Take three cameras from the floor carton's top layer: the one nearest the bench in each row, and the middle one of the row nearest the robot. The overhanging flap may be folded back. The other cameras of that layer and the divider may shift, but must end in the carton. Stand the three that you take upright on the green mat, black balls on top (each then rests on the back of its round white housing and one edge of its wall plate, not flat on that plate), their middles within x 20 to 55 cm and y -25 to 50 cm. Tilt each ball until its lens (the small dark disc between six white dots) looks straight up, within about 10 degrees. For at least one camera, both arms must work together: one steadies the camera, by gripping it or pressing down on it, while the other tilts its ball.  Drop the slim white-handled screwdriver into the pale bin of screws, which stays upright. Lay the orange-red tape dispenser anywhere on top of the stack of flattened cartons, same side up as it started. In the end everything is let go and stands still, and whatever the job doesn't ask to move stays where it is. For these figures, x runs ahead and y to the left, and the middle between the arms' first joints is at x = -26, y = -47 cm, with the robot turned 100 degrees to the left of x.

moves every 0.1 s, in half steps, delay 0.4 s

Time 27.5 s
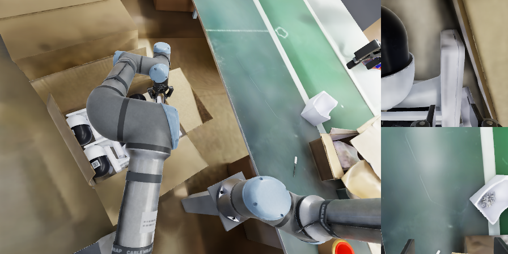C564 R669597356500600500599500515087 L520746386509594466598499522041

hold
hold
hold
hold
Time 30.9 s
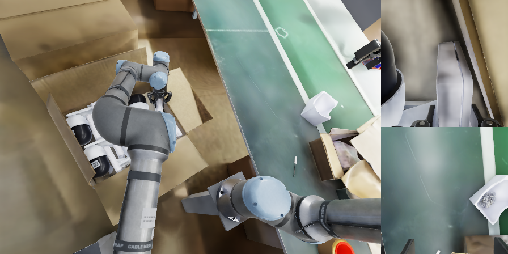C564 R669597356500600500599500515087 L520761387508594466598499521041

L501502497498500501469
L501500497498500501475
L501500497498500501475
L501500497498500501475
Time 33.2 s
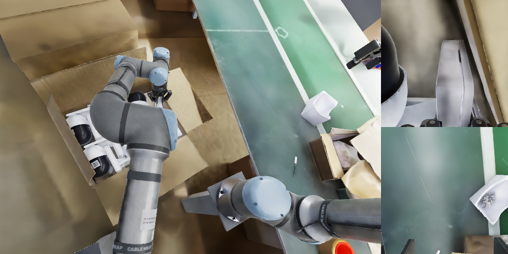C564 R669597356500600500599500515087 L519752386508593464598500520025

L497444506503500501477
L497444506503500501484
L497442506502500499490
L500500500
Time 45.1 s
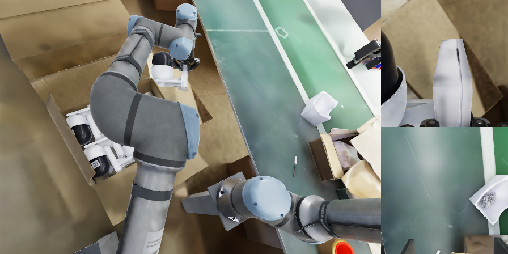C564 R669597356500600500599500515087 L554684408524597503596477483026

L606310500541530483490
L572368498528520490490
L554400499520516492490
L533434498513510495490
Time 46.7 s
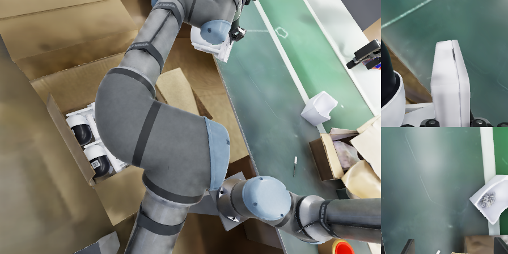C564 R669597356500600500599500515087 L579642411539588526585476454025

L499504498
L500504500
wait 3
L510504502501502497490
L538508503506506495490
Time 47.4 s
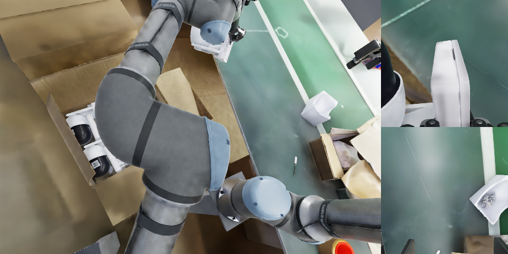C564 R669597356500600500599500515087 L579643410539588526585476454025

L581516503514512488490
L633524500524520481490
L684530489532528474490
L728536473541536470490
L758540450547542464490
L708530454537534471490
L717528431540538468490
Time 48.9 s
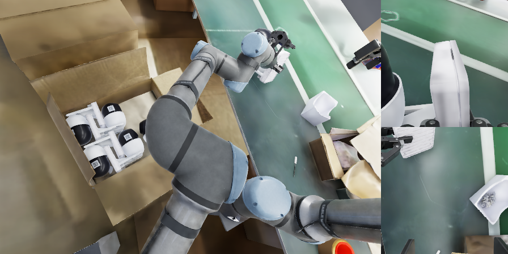C564 R669597356500600500599500515087 L643652394575557533552479418025

L566510427518518486490
L538506455510510493490
L519504476504506495490
L510502488
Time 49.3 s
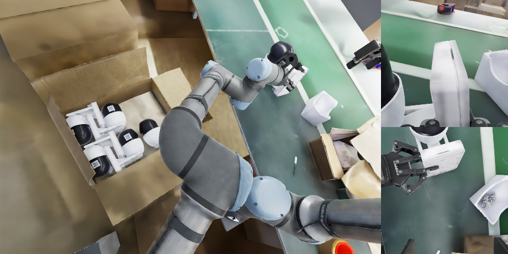C564 R669597356500600500599500515087 L662655377586542528537486408025

L503502494
L503500496
hold
hold
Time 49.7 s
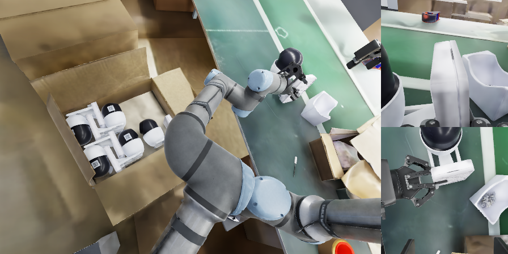C564 R669597356500600500599500515087 L665655373588539526534487407025

hold
hold
hold
R500500500500500500460 L498506501503502501490
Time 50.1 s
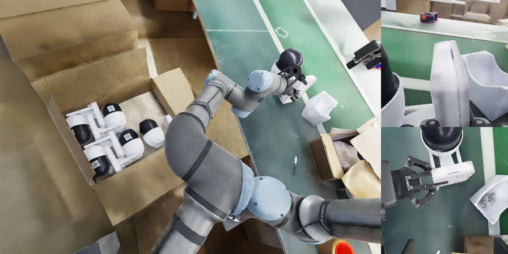C564 R669597356500600500599500515087 L665655372588539526533487406025

R500500500500500500460 L498512501
R500500500500500500460 L498516501504504500490
L496518502506506499490
R500500500500500500460 L496518502506506499490
R500500500500500500460 L495516503504504500490
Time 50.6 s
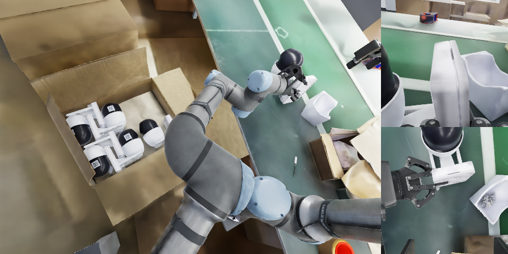C564 R669597356500600500599500515087 L665656372589539526533488406025

R500500500500500500460 L495516503
R500500500500500500460 L496514502503502501490
R500500500500500500467 L496514502
R500500500500500500482 L496514502503502501490
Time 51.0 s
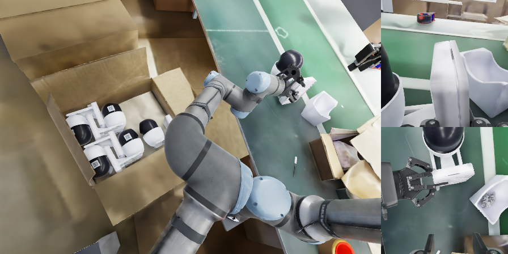C564 R669597356500600500599500515047 L665658372589538524530490405025

R500500500500500500492 L497512504
R500500500500500500493 L497510504502502499490
L497508504
L497508504
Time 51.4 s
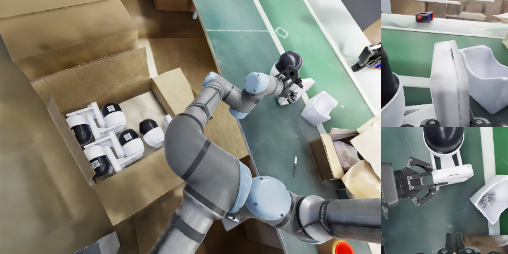C564 R669597356500600500599500515007 L665659372589538524530490405025

L497508504
L497508504
L496510502
L496512502
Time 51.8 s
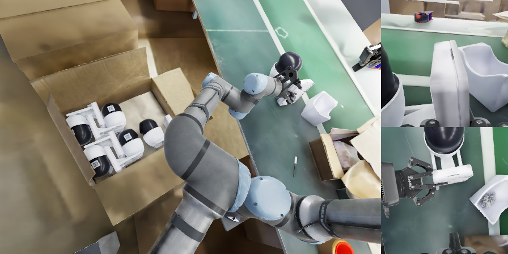C564 R669597356500600500599500515000 L665661372590538523529491405025

L495514503501500502490
L495514503
L495516503
L495518503
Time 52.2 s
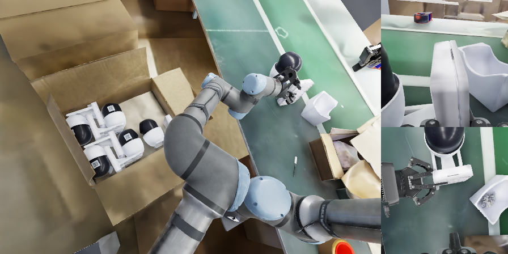C564 R669597356500600500599500515000 L665661372590537523528491405025

L496518505
L496518505
L496518505
L496518505
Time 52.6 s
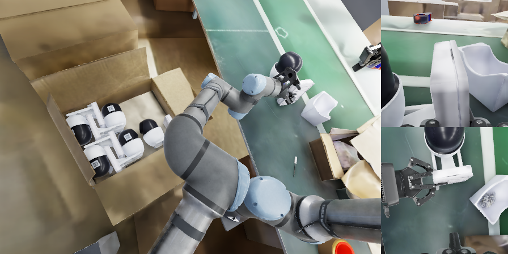C564 R669597356500600500599500515000 L665661372590537523528492404025

L495518503
L495518503
L495518503
L495518503
L495518503
L496516502
L496516502
L496516502
L496516502
L496516502
L497516504
L497514504
L497514504
L497514504
L496514502
L496514502
R499512528500498500500 L496514502
R497546597500492500500 L496514502
R485596686500486500500 L496514502
R466652771500480500500 L498514501
R467634734500484500500 L498514501
R470604674500488500500 L498514501
R454626687500488500500 L498514501
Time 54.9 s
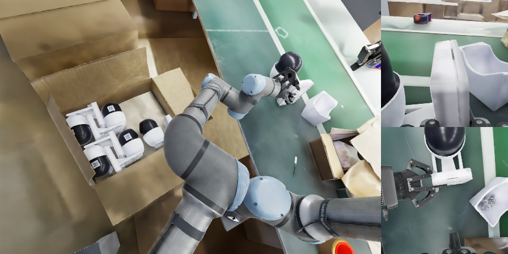C564 R669600363500600500599500517000 L665661372590537523528493404026

R441646696500486500500 L498514501
R448624663500488500500 L498514501
R450614642500490500500 L498514501
R464576591500492500500 L498514501
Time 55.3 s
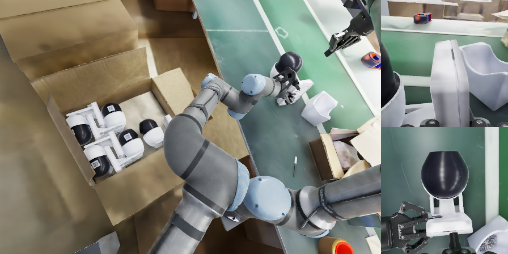C564 R666616390500600500597501524000 L665661372590537523528493404026

R477548555 L498514501
R486526530 L498514501
R492514515 L498514501
R496506509 L498514501
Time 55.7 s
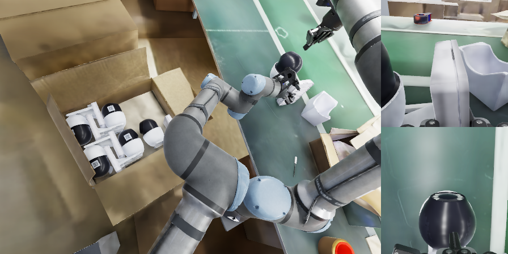C564 R659631410500600500596501529000 L665661372590537523528493404026

R498504505 L498514501
L498514501
L498514501
L498514501
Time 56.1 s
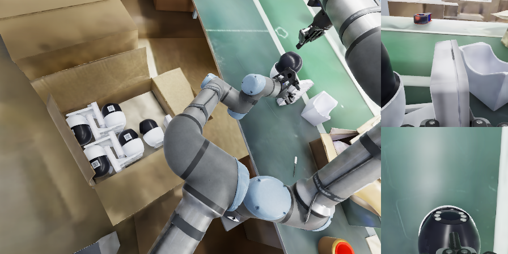C564 R658634413500600500595501530000 L665661372590537523528493404026

L498514501
L498514501
L498514501
L498514501
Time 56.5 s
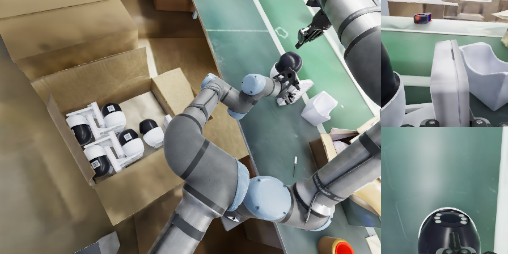C564 R658634413500600500595501530000 L665661372590537524528493404026

L498514501
R497506508500504500500 L498514501
R495514516500506500500 L498514501
R494516519500508500500 L498514501
R491524525500508500500 L498514501
R491528525500508500500 L498514501
R493524522500506500500 L498514501
R494530519 L498514501
R495534516500506500500 L498514501
R495528512 L498514501
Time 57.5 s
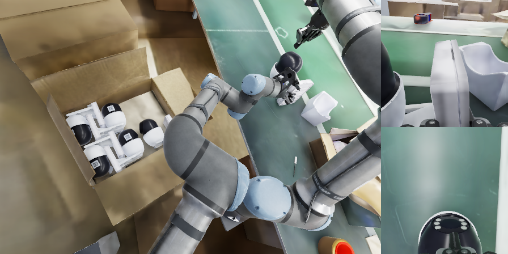C564 R657636415500600500596501527000 L665661372590537524528493404026

R497534506 L498514501
R496540502 L498514501
R497536499 L498514501
R500528496 L498514501
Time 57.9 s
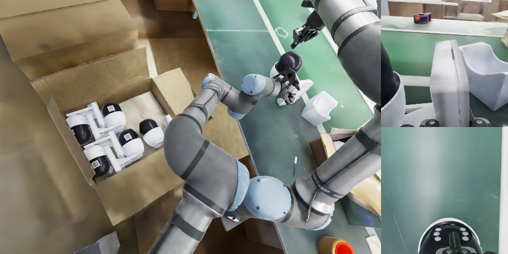C564 R657639418500600500597500525000 L665661372590537524528493404026

R502516490 L498514501
R502508487 L498514501
R502504483 L498514501
R505490479 L498514501
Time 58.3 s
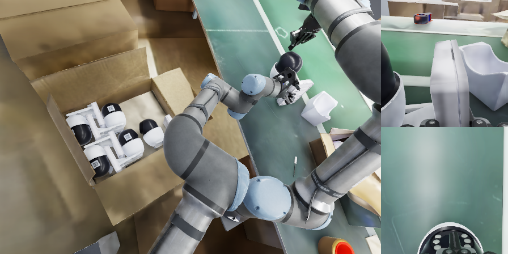C564 R656643418500600500597500524000 L665661372590537524528493404026

R506478477 L498514501
R506478481 L498514501
R506476477 L498514501
R507474474 L498514501
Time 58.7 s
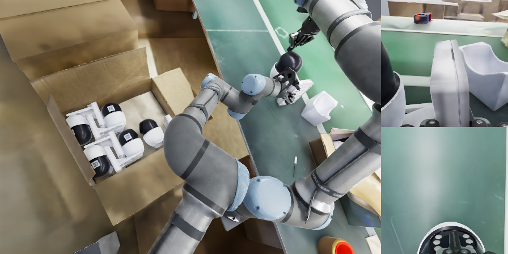C564 R656644417500600500597501524000 L665661372590537524528493404026

R508474469 L498514501
R508474464 L498514501
R509478461 L498514501
R511482460 L498514501
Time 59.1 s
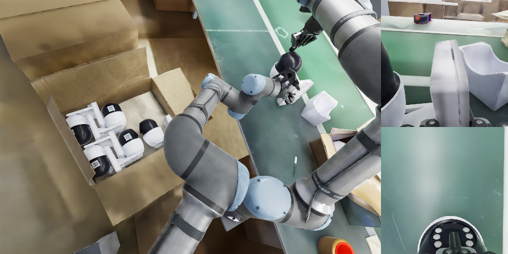C564 R657641414500600500597500524000 L665661372590537524528493404026

R511486460 L498514501
R511490460 L498514501
R509494461 L498514501
R510498463 L498514501
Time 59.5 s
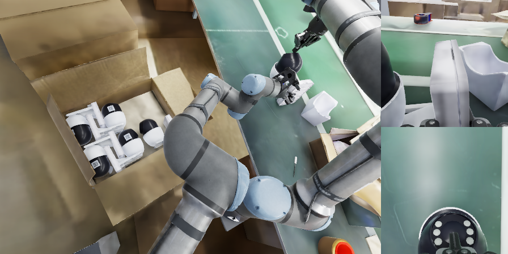C564 R658638410500600500597500524000 L665661372590537524528493404026

R509500466 L498514501
R508502469 L498514501
R506504472 L498514501
R506506477 L498514501
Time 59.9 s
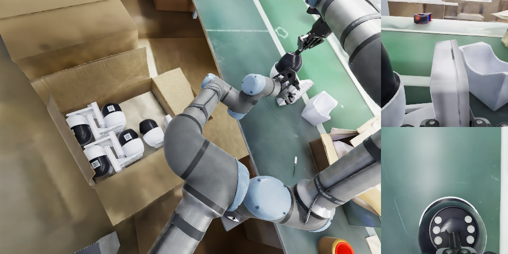C564 R659637405500600500597500524000 L665661372590537524528493404026

R504504482 L498514501
R502504487 L498514501
R503494492 L498514501
R502486495 L498514501
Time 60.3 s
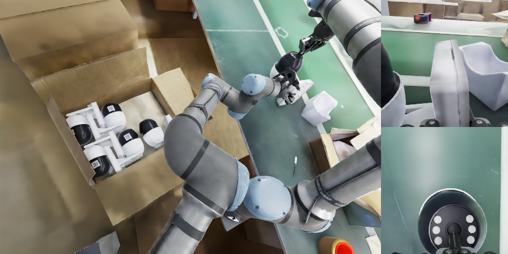C564 R660637403500600500597500524000 L665661372590537524528493404026

R501476497 L498514501
R501466497 L498514501
R502462499 L498514501498500501516
R502460499 L498514501498500501516
